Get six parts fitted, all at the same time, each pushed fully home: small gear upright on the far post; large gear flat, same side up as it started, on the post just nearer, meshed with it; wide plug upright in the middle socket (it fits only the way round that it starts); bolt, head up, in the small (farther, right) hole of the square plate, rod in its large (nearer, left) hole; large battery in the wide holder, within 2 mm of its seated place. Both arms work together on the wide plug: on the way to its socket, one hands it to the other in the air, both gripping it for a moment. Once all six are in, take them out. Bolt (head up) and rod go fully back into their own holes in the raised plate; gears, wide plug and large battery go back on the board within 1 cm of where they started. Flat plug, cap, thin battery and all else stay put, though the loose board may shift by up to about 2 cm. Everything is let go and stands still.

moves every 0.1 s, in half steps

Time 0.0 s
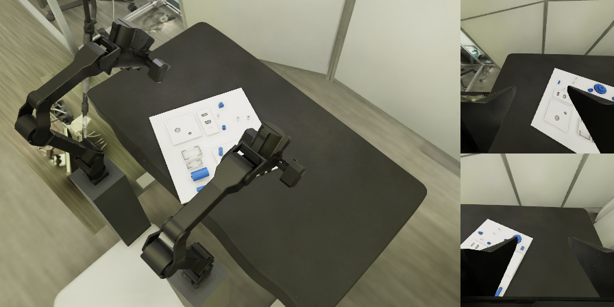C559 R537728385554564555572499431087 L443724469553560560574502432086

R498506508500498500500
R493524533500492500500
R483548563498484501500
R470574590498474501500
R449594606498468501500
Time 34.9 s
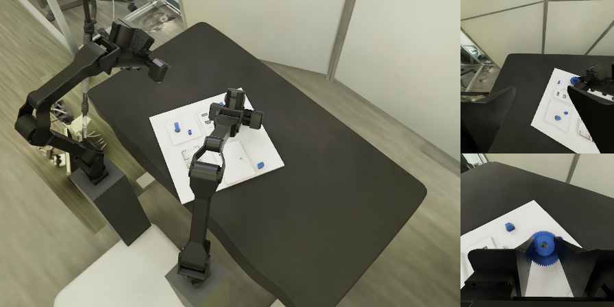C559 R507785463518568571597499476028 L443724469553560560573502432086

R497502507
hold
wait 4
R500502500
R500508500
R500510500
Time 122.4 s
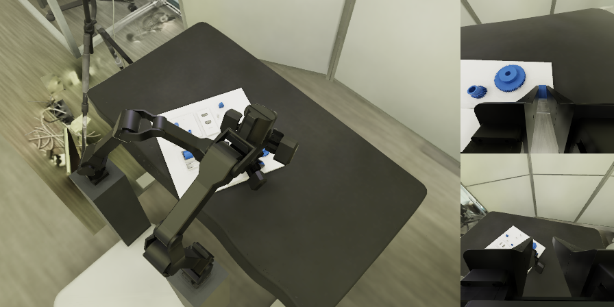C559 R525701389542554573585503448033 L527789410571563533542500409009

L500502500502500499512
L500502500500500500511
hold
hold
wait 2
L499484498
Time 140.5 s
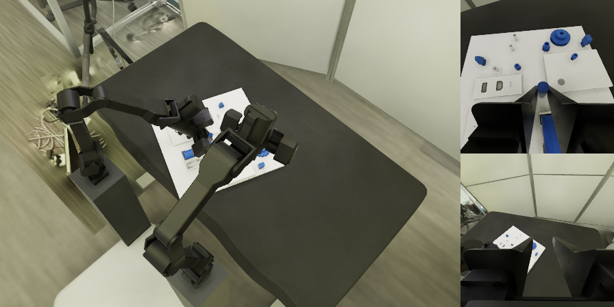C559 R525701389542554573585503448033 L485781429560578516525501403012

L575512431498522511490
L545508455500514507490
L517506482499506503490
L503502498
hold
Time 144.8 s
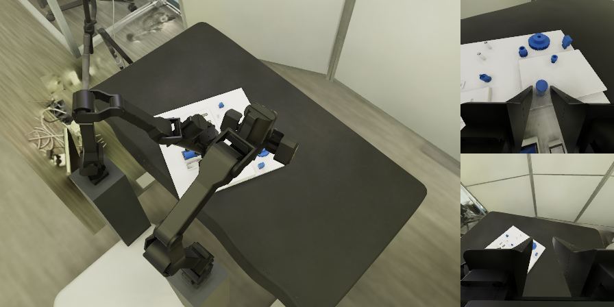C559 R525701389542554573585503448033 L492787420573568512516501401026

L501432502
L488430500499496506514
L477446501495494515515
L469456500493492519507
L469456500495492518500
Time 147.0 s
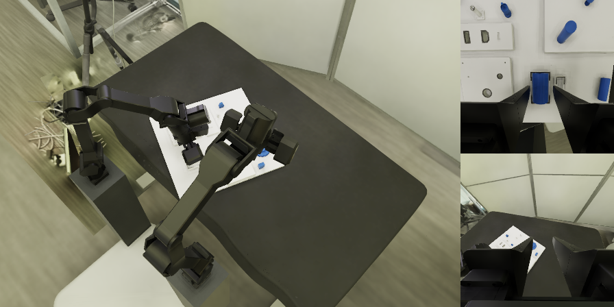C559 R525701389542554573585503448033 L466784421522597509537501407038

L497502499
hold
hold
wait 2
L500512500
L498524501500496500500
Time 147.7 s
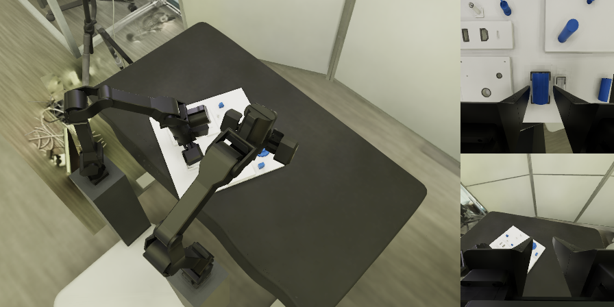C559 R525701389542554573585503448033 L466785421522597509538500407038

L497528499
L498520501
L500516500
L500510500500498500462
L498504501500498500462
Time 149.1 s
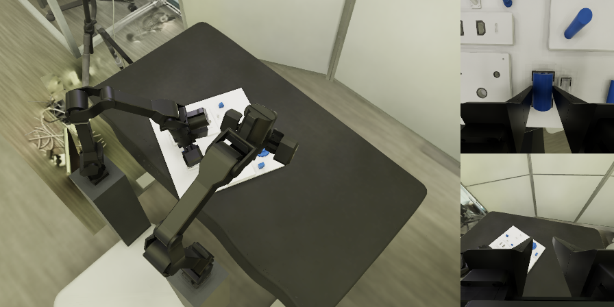C559 R525701389542554573585503448033 L465788422521597510540501408028

L500488500
L500488500
L500488500
L500488500
L500488500
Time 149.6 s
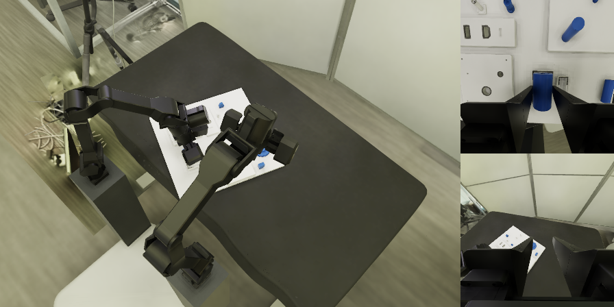C559 R525701389542554573585503448033 L465785422521597510540501408028

L500486500
L500480500
L503464486
L508452471
L508466479
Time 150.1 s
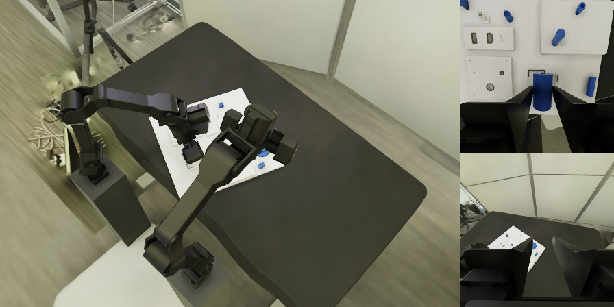C559 R525701389542554573585503448033 L466777418522597510540500408028

L503488493
hold
hold
hold
L512512481
L532540435
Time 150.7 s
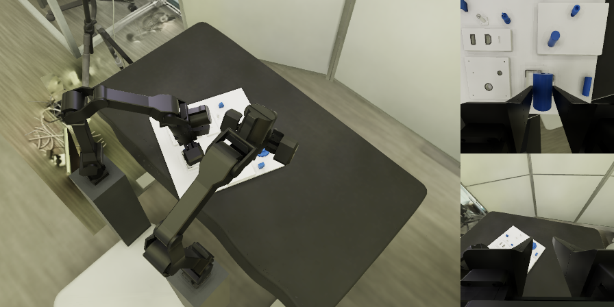C559 R525701389542554573585503448033 L468778415521597510539501408028

L544560397
L533554406497498499490
L513526456
L503506493
hold
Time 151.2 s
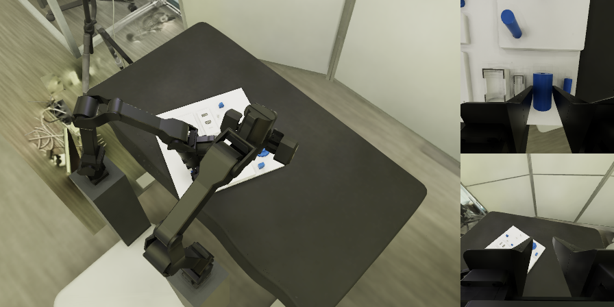C559 R525701389542554573585503448033 L473787401522597510541500409028

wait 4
L501504497
L501506494
L501508497
L499506498
L500508500
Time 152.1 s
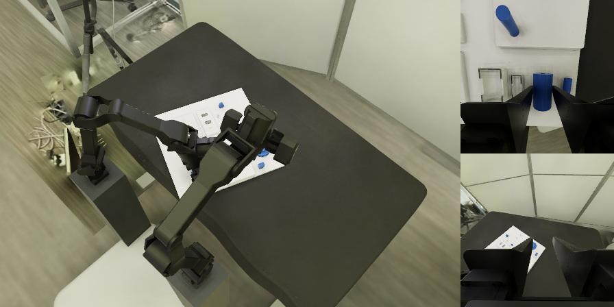C559 R525701389542554573585503448033 L473788400522597509540500408028

L500510500
L498508501
hold
hold
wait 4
L500500500501500502514
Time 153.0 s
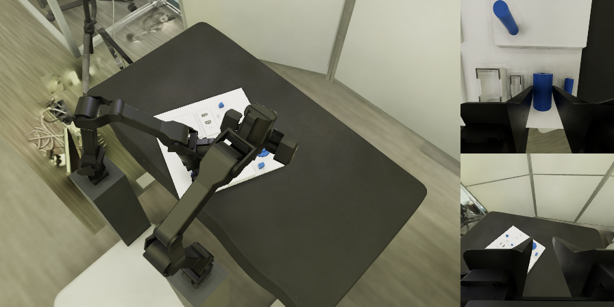C559 R525701389542554573585503448033 L473789400521597510540500408028

L500500500501500502512
L502500499500500500512
hold
hold
hold
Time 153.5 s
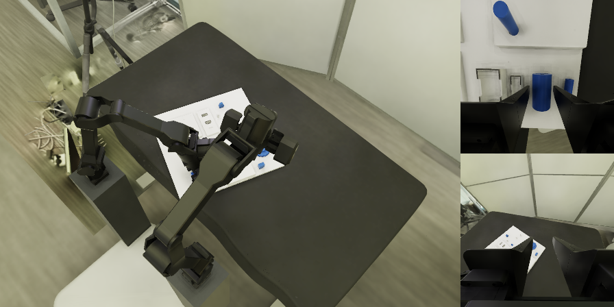C559 R525701389542554573585503448033 L473789401521597510540500408039

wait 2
L500480500
L499460498
L500444500
L498440501
L497426499500500486500
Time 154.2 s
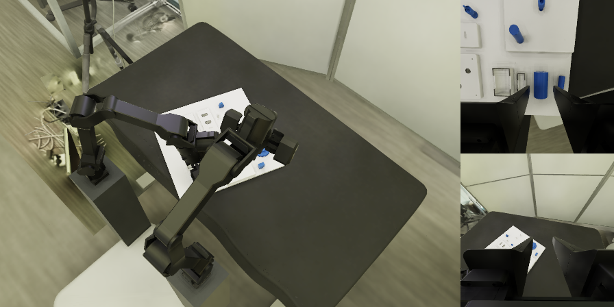C559 R525701389542554573585503448033 L473778400522597510540500408039

L494414499499500472500
L493410500499500465500
L494410502499500465500
L493412500500500467500
L494410502499500468500
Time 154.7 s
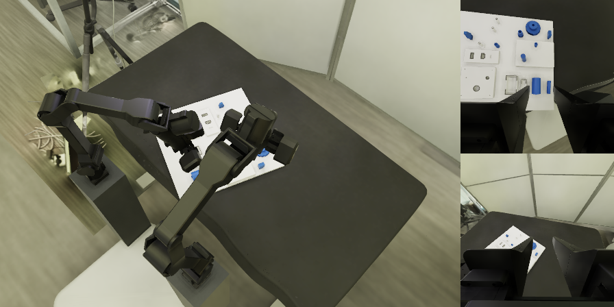C559 R525701389542554573585503448033 L472755400549587509538488408039

L496446500499500479500
L498480501500500493500
hold
hold
hold
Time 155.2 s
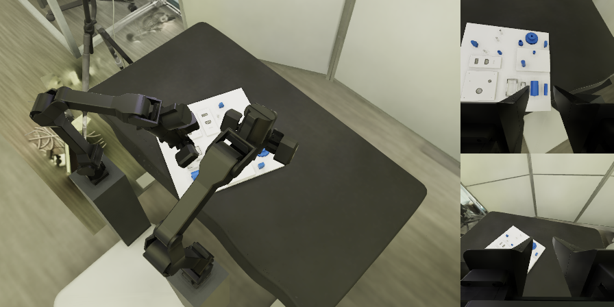C559 R525701389542554573585503448033 L472750401554584509538486409039

hold
hold
hold
hold
hold
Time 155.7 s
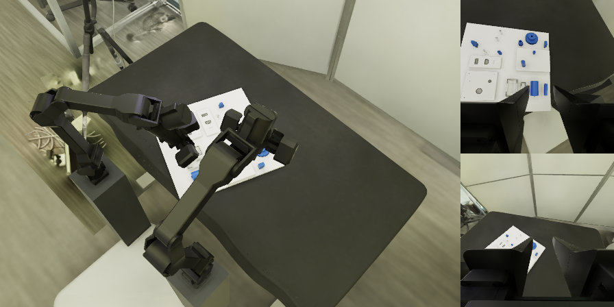C559 R525701389542554573585503448033 L472750401554584509538486409039

hold
hold
hold
hold
hold
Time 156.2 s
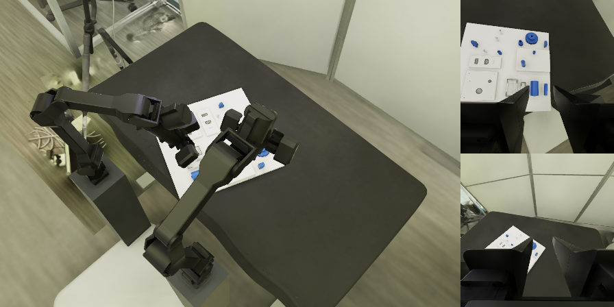C559 R525701389542554573585503448033 L472750401554584509538486409039

done
